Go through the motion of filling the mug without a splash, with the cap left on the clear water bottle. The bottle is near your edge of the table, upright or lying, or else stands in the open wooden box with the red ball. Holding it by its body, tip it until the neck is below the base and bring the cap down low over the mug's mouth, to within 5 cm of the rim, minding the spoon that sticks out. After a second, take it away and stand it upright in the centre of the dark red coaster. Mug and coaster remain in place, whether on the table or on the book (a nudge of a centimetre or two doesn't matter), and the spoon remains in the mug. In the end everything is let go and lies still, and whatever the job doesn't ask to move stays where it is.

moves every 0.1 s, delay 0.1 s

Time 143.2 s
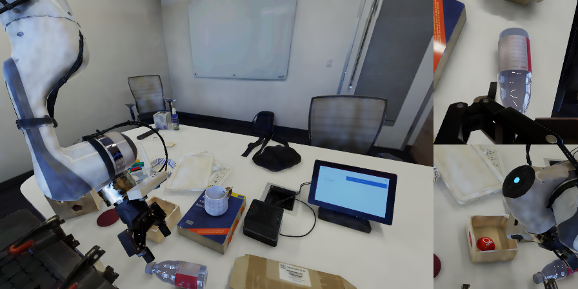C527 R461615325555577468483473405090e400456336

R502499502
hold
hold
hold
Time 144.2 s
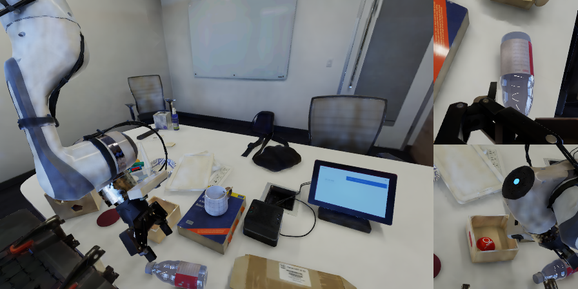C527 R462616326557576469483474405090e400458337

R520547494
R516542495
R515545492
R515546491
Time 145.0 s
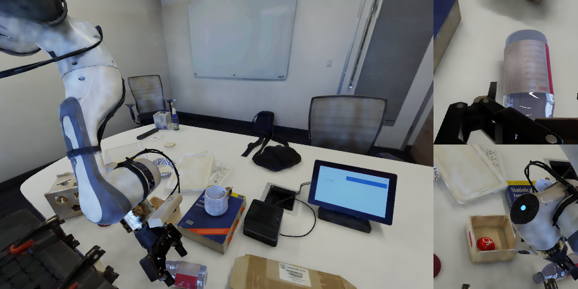C527 R473634321558576469484473405090e410477347

R503520499
R500514501
R498510502
R497506503
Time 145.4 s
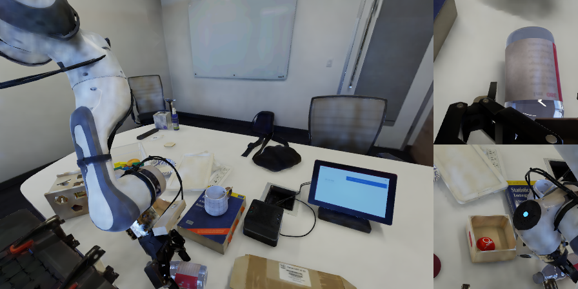C527 R474638319557576469484473405090e412482347

R497505503
R497504502501501502460
R496504502501501502460
R497503501501501502460
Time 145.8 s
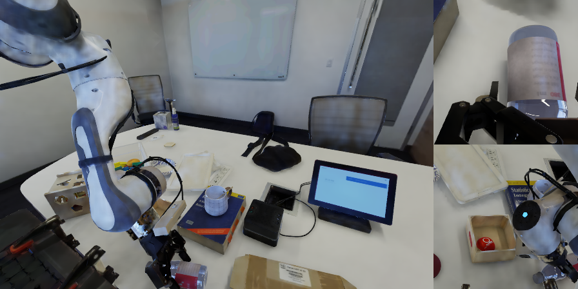C527 R474639320557576469484474405081e413482348

R498502500501501502460
R499500500500500501460
R499499500500500501460
R499499500500499501460
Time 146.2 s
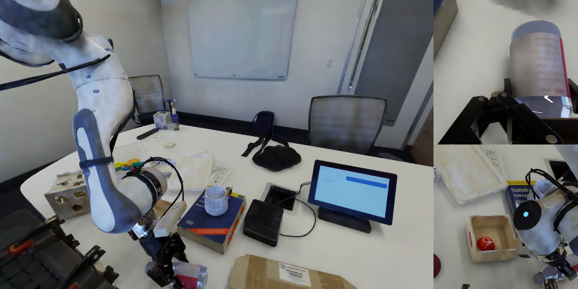C527 R474640320556577469483475405062e414482347

R499499500500499501460
hold
hold
hold
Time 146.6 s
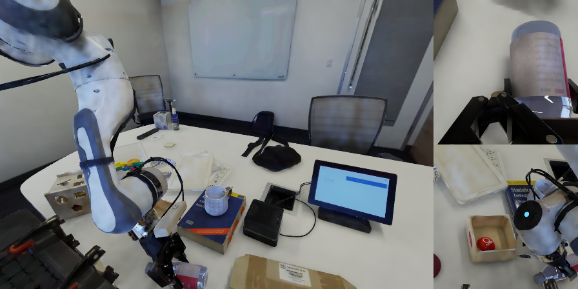C527 R474640320556577470483475405062e415482346

hold
R498491501
R498483501
R498467501
R499452499
R500439497
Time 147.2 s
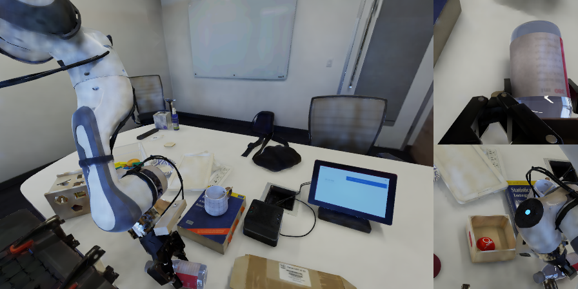C527 R474638321555578470484475404062e414479345

R499432497
R496445497
R492462498
R491478497
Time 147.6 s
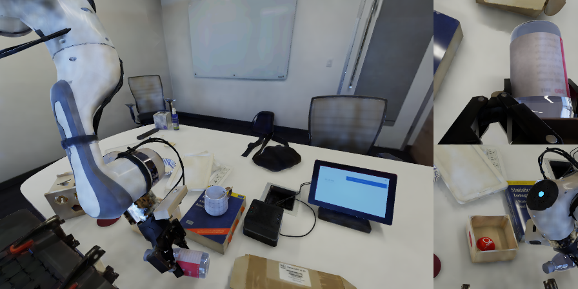C527 R476624321555578471485475404062e412468340

R493487496498502498490
R496491496498502498490
R498491497498501498490
R499492498
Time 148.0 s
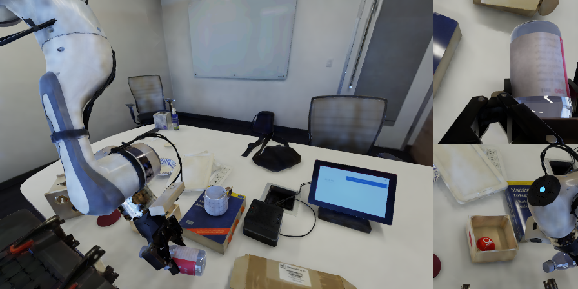C527 R474622320554579471484475404062e410464338

R500493499
R501495499
R502497499
R502498499
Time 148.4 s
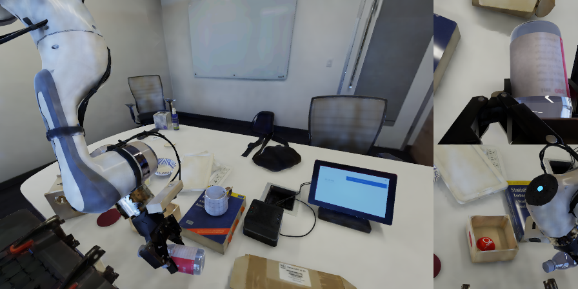C527 R473620320555578470484474405062e408464339

R502499499
hold
hold
hold
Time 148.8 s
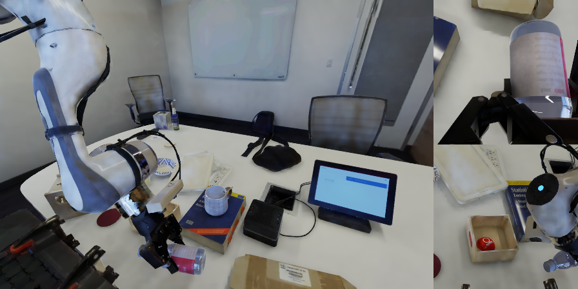C527 R473620320556577470484474405062e408463338

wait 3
R505493503501504497490
R509484505502508494490
R519471514503513490490
R526462521504516487490
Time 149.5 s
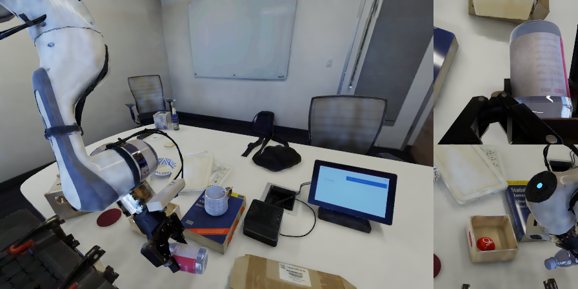C527 R475619320556576468480475405062e408463338

R529461527504516486490
R531464531504515487490
R530470531504513488490
R532476533503513488490
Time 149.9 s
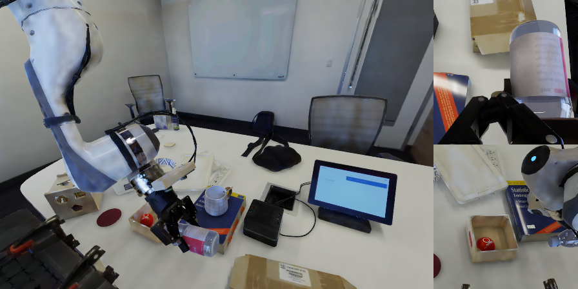C527 R483608325559570460460482410062e405457335

R533480536503513488490
R533484538503512488490
R534487542503512488490
R535490542503513487490
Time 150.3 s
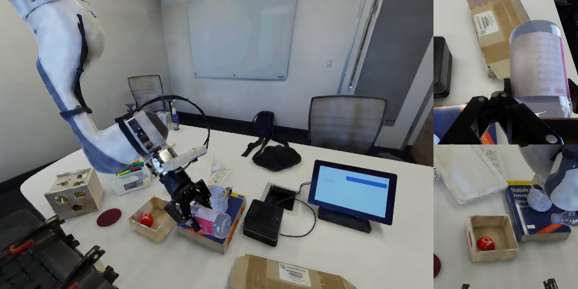C527 R491600333560565453446490417062e404456334

R534495539503512488490
R534500540503513487490
R532504538503513487490
R529506535502512487490
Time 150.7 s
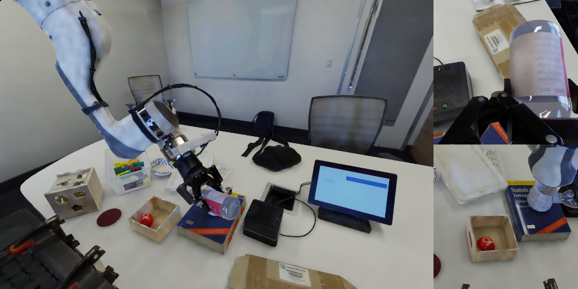C527 R499593343559559445432500427062e404459337

R526509533503514486490
R522511530503514485490
R519512526504513486490
R512514521504514484490
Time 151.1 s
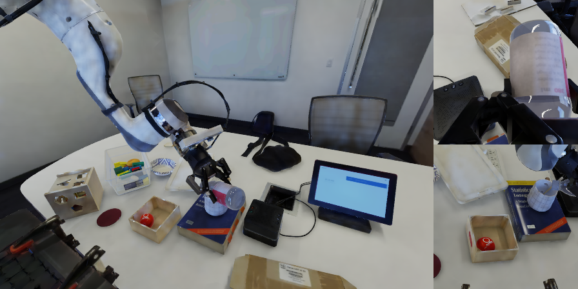C527 R504591349557555439424507436062e405465341

R505516516504516483490
R503515513503512485490
R502516512503510487490
R501515511503508488490
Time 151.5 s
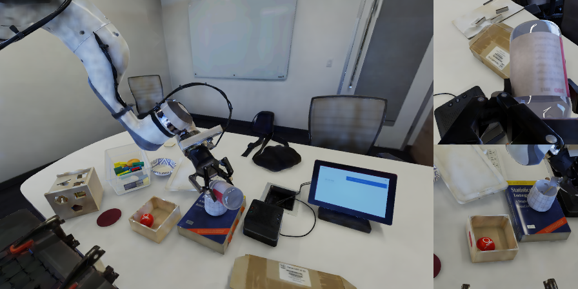C527 R504592350552550431416519449062e405471345

R499514510503508488490
R498514510502507488490
R499512511502505489490
R501511512501502491490
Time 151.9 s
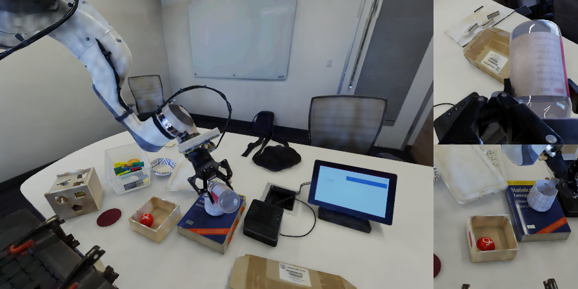C527 R503594350549549428413524457062e406474347

R503510512501501493490
R504509512501500494490
R505508512501500494490
R505508512501499494490
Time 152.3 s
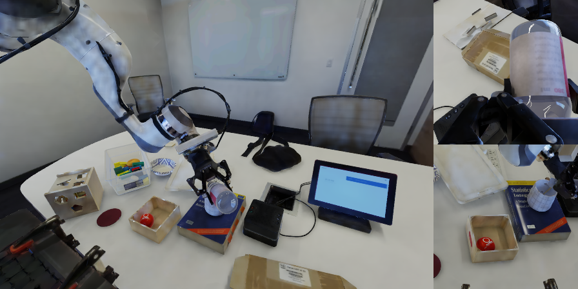C527 R502595350549548427413527459062e405476348

R504508510500499495490
R503506507499499496490
R503503504
R503500501
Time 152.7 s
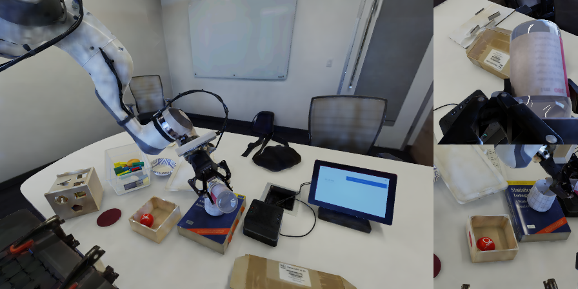C527 R502597352551546427414531460062e405478349

R503497499
R502496498
R501496498
R499497499
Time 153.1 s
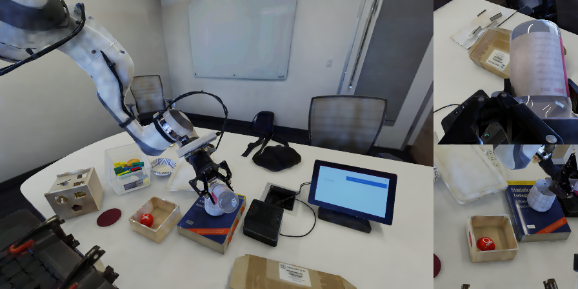C527 R503597353552545427414532459062e405480350

R498498499
R498498500
R498498499
R498498499
R499498499
R499498498
R499498498
R499499498
R499499499
hold
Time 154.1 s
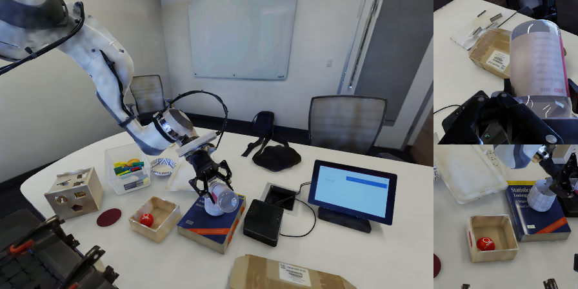C527 R503597353552545427414532459062e405479350

hold
hold
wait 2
R502499501502498504490
R505498501504495508490
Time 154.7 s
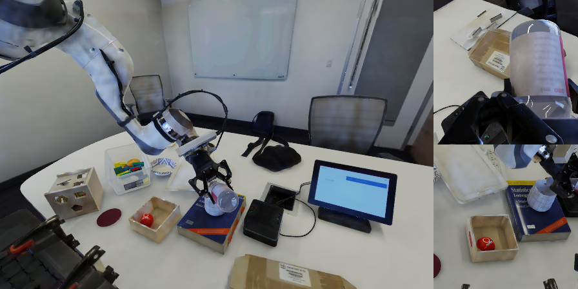C527 R503596352552545427414531459062e405478349

R509496502508492514490
R512495502511491519490
R509494501512490522490
R504494501513490523490
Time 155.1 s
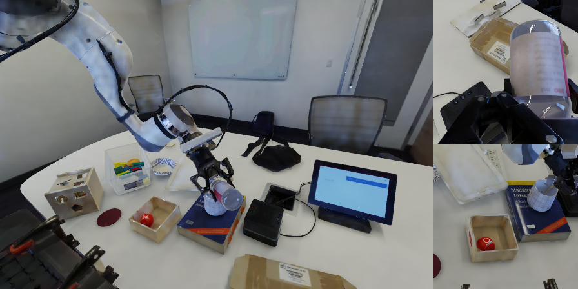C527 R505595353551554433415522453062e406473346

R492497504514489523490
R483499507514489523490
R471502509514489524490
R462503510514490524490
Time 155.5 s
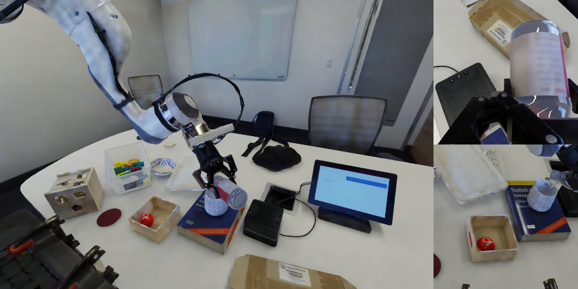C527 R505593354545570444417509444062e411463337

R455504511514490524490
R450504511514490524490
R462502508511494518490
R462502508511495516490
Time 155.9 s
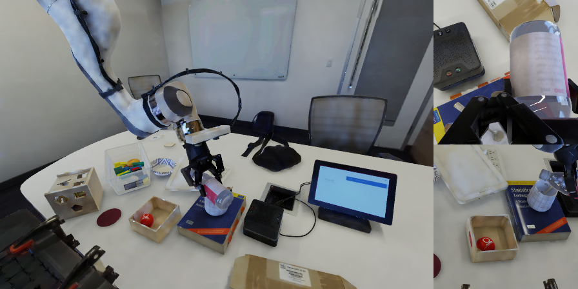C527 R493594357533584456424496435062e411455329

R461503509511494516490
R462504509511495515490
R459505509511495515490
R457504509511495515490
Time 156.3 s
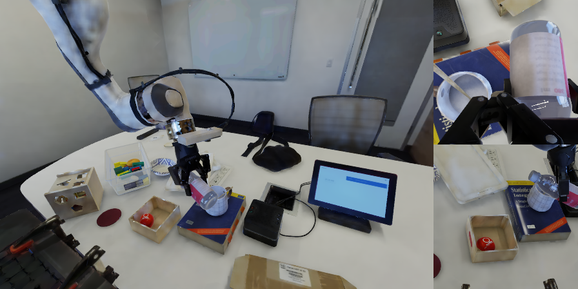C527 R483595358524590463429490430062e411451324

R457504510510495515490
R455504510510495515490
R455504511511495515490
R455504511511495515490
